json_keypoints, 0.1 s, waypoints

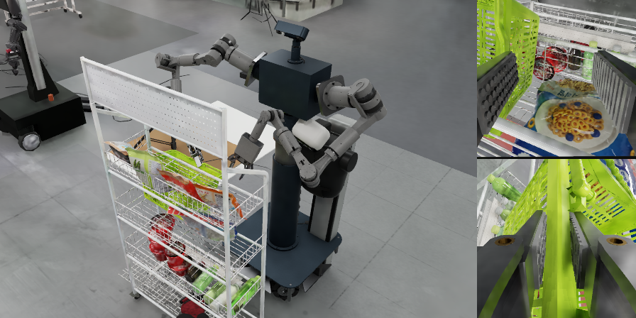R 285 -290 -72, 44 82 -36, 58 5 81, 15. L 309 -30 21, 20 -32 -93, -19 92 -36, 53. Camera 1488 1054 1192, -61 -55 -56, -67 74 0
{"right": {"points": [232.5, -389.4, -28.8, 274.5, -291.3, -86.4, 295.0, -289.6, -57.6]}, "left": {"points": [285.8, 9.0, 132.1, 302.5, 3.8, 8.0, 316.0, -62.9, 33.9]}}

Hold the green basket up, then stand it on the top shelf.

{"right": {"points": [174.4, -389.2, -32.2, 225.7, -293.9, -84.9, 237.8, -293.6, -69.0]}, "left": {"points": [260.9, 5.2, 70.0, 276.5, -8.0, -54.1, 286.6, -75.8, -22.8]}}
